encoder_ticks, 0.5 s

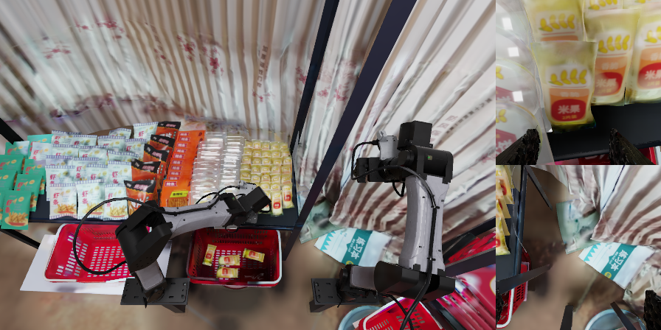R joints -12 77 99 -85 -6 -12, 272 -349 752, 46 2 -89, 1 -100 -1, 94. L joints -57 98 64 -33 -22 -43, 261 22 520, 50 -10 -86, -18 -98 1, 48. Camera -154 32 1415, 56 -2 -83, 0 -100 2
1907,2921,3171,1083,1979,1917,94,1397,3168,2774,1676,1799,1557,48

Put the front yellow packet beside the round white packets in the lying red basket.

1907,2921,3171,1083,1979,1917,94,1401,3175,2767,1684,1782,1555,47
